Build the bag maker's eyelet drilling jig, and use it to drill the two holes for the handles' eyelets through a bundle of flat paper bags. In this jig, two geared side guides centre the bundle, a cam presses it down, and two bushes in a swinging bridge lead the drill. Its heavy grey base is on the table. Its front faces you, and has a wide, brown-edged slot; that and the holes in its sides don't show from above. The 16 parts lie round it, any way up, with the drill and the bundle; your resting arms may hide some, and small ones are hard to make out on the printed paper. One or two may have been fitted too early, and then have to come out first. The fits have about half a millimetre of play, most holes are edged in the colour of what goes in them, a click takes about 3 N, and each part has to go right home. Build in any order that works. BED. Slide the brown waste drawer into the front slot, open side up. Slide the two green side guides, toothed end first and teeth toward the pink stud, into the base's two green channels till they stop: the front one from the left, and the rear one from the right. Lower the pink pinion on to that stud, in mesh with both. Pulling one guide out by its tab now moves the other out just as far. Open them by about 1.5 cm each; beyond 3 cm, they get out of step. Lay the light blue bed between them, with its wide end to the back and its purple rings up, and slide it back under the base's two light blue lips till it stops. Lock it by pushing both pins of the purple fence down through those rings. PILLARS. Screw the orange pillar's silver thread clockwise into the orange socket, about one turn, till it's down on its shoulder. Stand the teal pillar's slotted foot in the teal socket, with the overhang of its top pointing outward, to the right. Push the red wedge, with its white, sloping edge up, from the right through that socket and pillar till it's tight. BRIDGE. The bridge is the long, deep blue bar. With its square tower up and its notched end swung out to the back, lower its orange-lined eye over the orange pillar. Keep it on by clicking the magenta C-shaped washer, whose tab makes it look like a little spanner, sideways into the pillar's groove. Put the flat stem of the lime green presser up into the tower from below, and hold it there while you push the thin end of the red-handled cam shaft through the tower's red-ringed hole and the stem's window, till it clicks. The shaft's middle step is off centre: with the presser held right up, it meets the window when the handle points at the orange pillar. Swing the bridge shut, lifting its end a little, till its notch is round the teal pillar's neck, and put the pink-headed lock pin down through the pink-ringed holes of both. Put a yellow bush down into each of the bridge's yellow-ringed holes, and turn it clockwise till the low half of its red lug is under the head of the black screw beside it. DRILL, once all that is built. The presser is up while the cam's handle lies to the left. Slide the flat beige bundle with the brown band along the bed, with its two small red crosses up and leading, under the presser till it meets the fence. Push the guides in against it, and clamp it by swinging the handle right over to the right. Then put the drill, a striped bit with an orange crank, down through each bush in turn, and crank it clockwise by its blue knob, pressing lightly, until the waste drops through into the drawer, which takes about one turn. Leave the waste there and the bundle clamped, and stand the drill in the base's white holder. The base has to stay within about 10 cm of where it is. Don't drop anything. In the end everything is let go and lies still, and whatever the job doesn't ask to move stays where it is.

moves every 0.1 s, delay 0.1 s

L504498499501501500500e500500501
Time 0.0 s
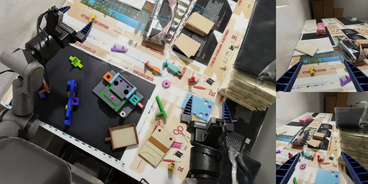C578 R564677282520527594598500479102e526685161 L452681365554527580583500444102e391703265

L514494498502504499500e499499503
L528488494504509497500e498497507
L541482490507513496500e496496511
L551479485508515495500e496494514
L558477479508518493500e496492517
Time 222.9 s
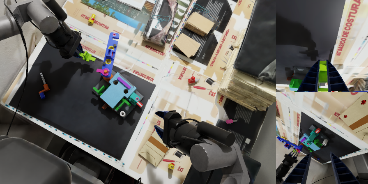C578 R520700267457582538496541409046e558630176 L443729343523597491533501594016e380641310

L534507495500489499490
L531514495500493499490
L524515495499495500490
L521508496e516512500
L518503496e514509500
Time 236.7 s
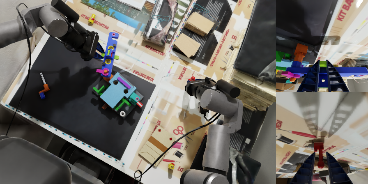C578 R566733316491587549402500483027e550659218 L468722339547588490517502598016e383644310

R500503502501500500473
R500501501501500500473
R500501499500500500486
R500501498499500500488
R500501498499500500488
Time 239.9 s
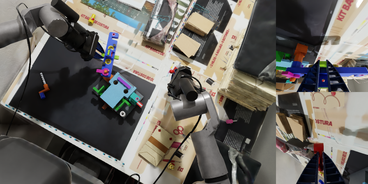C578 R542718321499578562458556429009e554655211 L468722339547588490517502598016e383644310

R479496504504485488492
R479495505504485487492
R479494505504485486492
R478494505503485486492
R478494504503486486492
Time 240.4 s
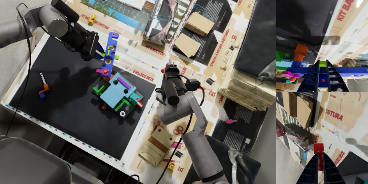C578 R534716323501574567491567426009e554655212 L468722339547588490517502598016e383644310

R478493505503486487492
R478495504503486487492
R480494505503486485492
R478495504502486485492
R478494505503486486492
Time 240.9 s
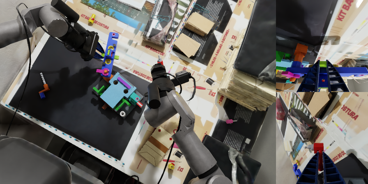C578 R525714325504571571526567431009e553655215 L468722339547588490517502598016e383644310

R479494505503486486492
R480495504502487485492
R479494504502487485492
R478494504502487485492
R479494504502487484492
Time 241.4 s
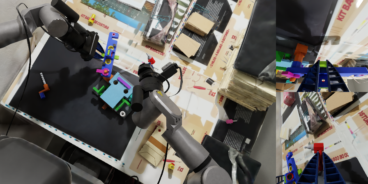C578 R517712327506567574558558443009e551654220 L468722339547588490517502598016e383644310

R478494504503487484492
R478494504502488485492
R478495504502488485492
R479493505502488484492
R479495504501488484492
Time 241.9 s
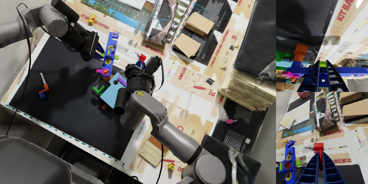C578 R508710328509562578583539460009e548654227 L468722339547588490517502598016e383644310

R478495504502488484492
R478495504502488483492
R477497504501488483492
R476497505501489483492
R484499503501494490492
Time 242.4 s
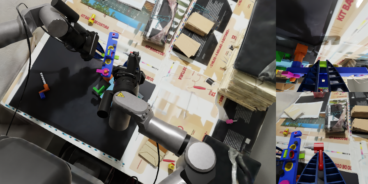C578 R498708330511558581597512478010e543652235 L468722339547588490517502598016e383644310

R486503502501496496492
R489506502500498497492
R487507502500498497492
R489504502500498497492
R492504501
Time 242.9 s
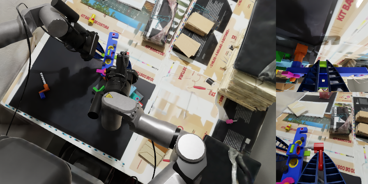C578 R492710331511556582599504484010e538654239 L468722339547588490517502598016e383644310

R493503502500498498492e495506502
R493503502
R493504501500499499492
R493503501501499498492
R495503500
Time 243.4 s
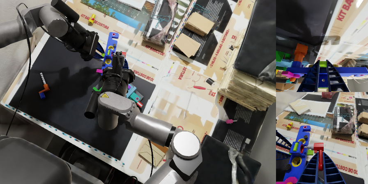C578 R489712332511555582599501486010e536656241 L468722339547588490517502598016e383644310

R497502499
hold
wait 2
R497500500497500500492
R495500500494501500492
R493495503495502499492
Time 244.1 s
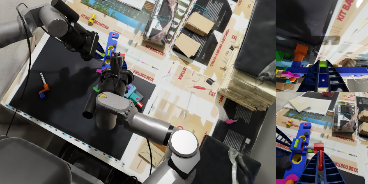C578 R488714331512558580599499486010e534656242 L468722339547588490517502598016e383644310

R493494504495502499492
R493495503
R494495504
R495498502
R495498502
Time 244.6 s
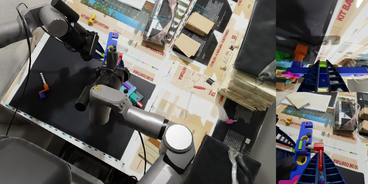C578 R485713332514563576599497484009e530654246 L468722339547588490517502598016e383644310

R494498502
R493498502
R492497502
R491497501
R491497501
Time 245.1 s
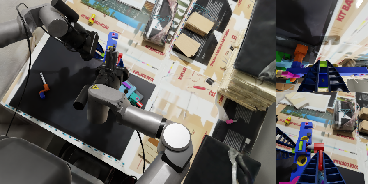C578 R485713332516563576598497482009e529655246 L468722339547588490517502598016e383644310

R491497501
R491497501
R491497501
R491497501
R492497501
R492497501
R492497501
R492498501
R492498501
R492497501
R492497501
R492497501
R495497501
R498497500
R499497500
R501498500
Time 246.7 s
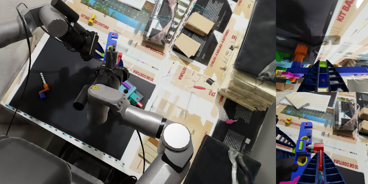C578 R485713332515563576598497483009e530654246 L468722339547588490517502598016e383644310

R504499500
R505499499
R504500499
R503500500
R503500500
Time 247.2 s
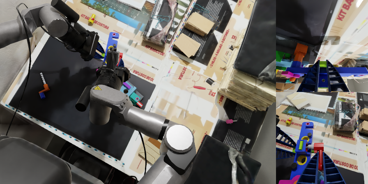C578 R486712332514563577599498484009e531654245 L468722339547588490517502598016e383644310

R503500500
R503500500
R503500501
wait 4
R499499499
R498497498
R496498499
R495498501
R494498501
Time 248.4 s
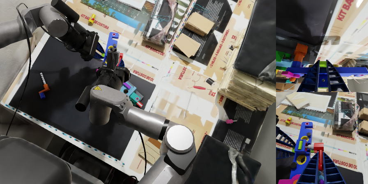C578 R486712332514563576599498484010e531654245 L468722339547588490517502598016e383644310

R495498501
R494499502
R494499502
R494499501
R494499500
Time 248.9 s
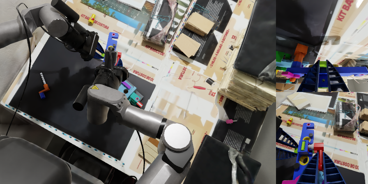C578 R484712332514563576599497484010e529654246 L468722339547588490518502598016e383644310

R496499500
R496499500
R496499500
R497499500
R497499500
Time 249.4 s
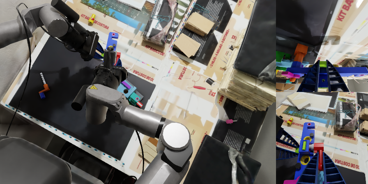C578 R483712332515563576599497483009e529654247 L468722339547588490517502598016e383644310

hold
hold
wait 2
R497501501
R495502502
R495502502
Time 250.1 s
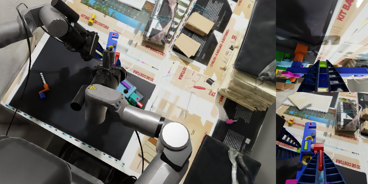C578 R482712332514563577599498484009e528654247 L468722339547588490517502598016e383644310

R496502501
R497501501
R498501500
R497501500
R497501500
